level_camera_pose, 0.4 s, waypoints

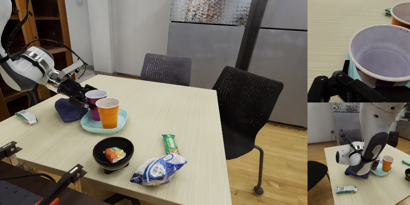R -220 345 697, 90 42 -11, -15 4 -99, 88. Camera 421, 2 43 90, 100 -5 0
R445586424590542489485504401088

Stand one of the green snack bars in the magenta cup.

R433583426590542488485505401088
